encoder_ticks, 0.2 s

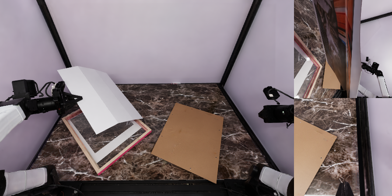R joints -29 55 55 -57 -21 -27, 235 -481 203, 63 1 -78, 0 -100 -1, 0. L joints 17 63 48 -27 73 -35, 280 313 266, 48 -85 -20, -12 -29 95, 1. Camera -177 16 671, 75 1 -66, 0 -100 -1
1713,2668,2671,1404,1811,1737,0,2244,2760,2594,1741,2884,1648,1

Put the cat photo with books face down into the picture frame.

1713,2668,2671,1404,1811,1737,0,2285,2757,2499,1826,2953,1541,0
